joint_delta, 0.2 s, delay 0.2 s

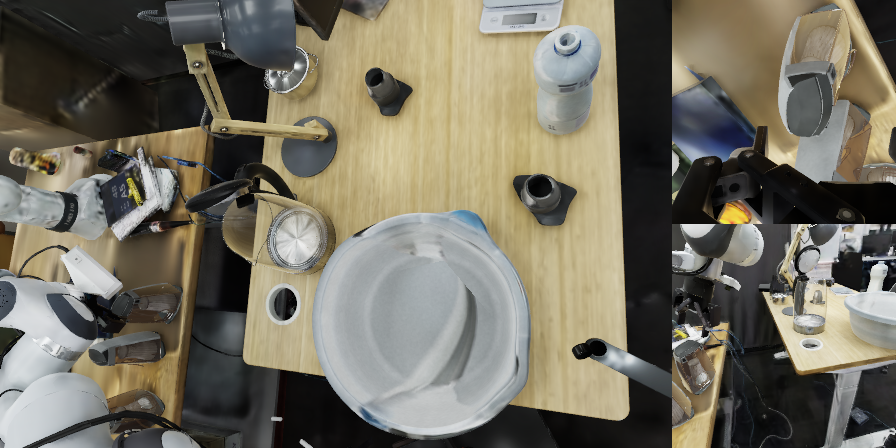R joints 15 52 20 -70 0 137 -92, 711 439 134, 15 36 -92, -87 -40 -30, 89. Camera 295 -407 869, 36 30 -88, -39 -82 -43

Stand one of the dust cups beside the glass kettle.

R538620484639485482508500
